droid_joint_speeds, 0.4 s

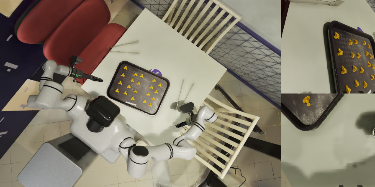R joints 34 86 -91 -50 -131 -108 115, 233 -399 99, -36 4 -93, 78 -54 -32, 28. L joints 29 -107 74 92 96 89 -156, 158 226 101, 32 -66 -68, 4 -70 71, 22. Camera 177 -100 1261, 6 4 -100, 60 -80 1

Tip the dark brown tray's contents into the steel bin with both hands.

[0.22, 0.12, -0.19, 0.37, -0.12, 0.04, -0.14, 0.59, -0.01, 0.01, 0.04, -0.18, -0.04, 0.09, 0.00, 0.67]
